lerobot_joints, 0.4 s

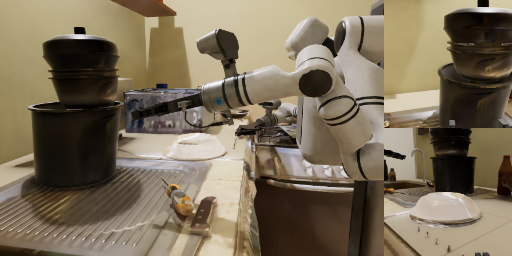R joints -15 105 -55 -65 -69 -100 74, 271 -273 20, 65 75 -16, 76 -65 3, 5. L joints -1 -108 43 121 107 75 -152, 430 327 182, 94 -25 -25, -25 -97 1, 62. Camera 213 907 262, 20 -96 -18, -98 -20 -1
{"right_j1.pos": -15.0, "right_j2.pos": 104.9, "right_j3.pos": -55.1, "right_j4.pos": -64.6, "right_j5.pos": -68.5, "right_j6.pos": -99.8, "right_j7.pos": 74.1, "right_grip.pos": 8, "left_j1.pos": -1.0, "left_j2.pos": -108.0, "left_j3.pos": 42.8, "left_j4.pos": 121.3, "left_j5.pos": 107.2, "left_j6.pos": 74.5, "left_j7.pos": -151.8, "left_grip.pos": 100}

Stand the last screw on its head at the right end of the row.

{"right_j1.pos": -13.7, "right_j2.pos": 106.0, "right_j3.pos": -55.2, "right_j4.pos": -58.4, "right_j5.pos": -67.8, "right_j6.pos": -101.0, "right_j7.pos": 70.9, "right_grip.pos": 1, "left_j1.pos": -1.0, "left_j2.pos": -108.0, "left_j3.pos": 42.8, "left_j4.pos": 121.3, "left_j5.pos": 107.2, "left_j6.pos": 74.5, "left_j7.pos": -151.8, "left_grip.pos": 100}
